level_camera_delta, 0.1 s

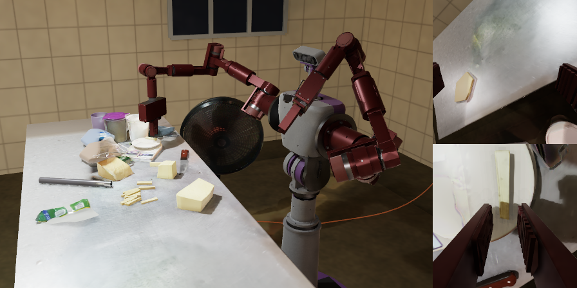R -303 710 2112, 0 100 0, 49 0 87, 19. L 190 395 1224, -58 76 -28, 12 42 90, 92. Base. Camera 789, 0 34 94, 100 0 0

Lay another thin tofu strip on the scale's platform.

R500491500500500500503 L500500500500500500500 B500500500
